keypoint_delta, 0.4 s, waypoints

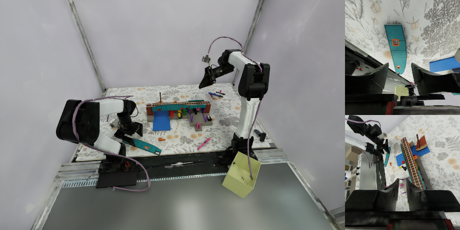R 165 463 745, -91 40 -5, 15 43 89, 20. L -205 669 509, 1 100 1, 37 -1 93, 72. Camera 707, 0 69 73, 100 0 0

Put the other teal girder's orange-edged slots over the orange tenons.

R500500500499498496501502504 L499510499500501501497498492
